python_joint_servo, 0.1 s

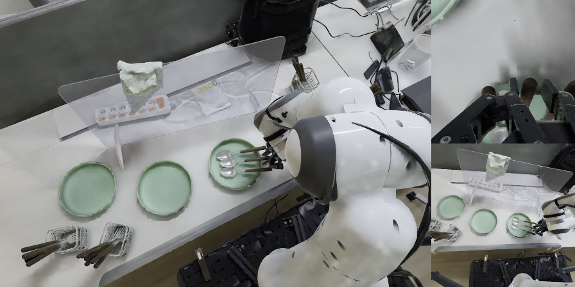R joints -27 19 1 -149 56 157 -147, 360 -157 47, 12 28 -95, -92 40 0, 34. Camera 138 173 1039, 34 -17 -92, -45 -89 0
arm.servo_j([-0.469, 0.328, 0.022, -2.593, 0.978, 2.748, -2.558])
arm.gripper.move(0.034)

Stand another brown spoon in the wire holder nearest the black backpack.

arm.gripper.move(0.030)
